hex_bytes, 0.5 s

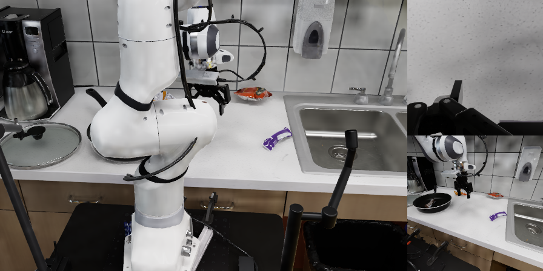R 23 642 1186, 9 100 -3, -92 10 38, 87. Camera 950, 0 52 85, 100 -1 0

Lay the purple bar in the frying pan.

4F927F8FE73685EAC300A
